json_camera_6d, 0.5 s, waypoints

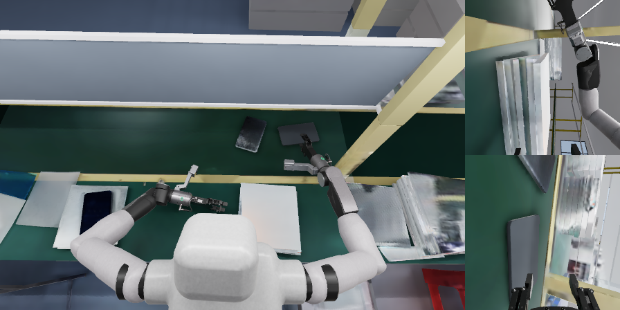R 328 -66 1241, -19 -61 77, -7 -77 -63, 50. L -39 216 1105, 97 22 6, 15 -43 -89, 70. Camera 1175, 1 -45 -89
{"right": {"position": [0.328, -0.066, 1.241], "rotation": [-0.979, 0.173, -0.106, -0.068, -0.771, -0.633], "gripper": 0.050}, "left": {"position": [-0.039, 0.216, 1.105], "rotation": [0.172, -0.877, 0.449, 0.153, -0.426, -0.892], "gripper": 0.070}}

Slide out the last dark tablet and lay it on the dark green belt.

{"done": true}
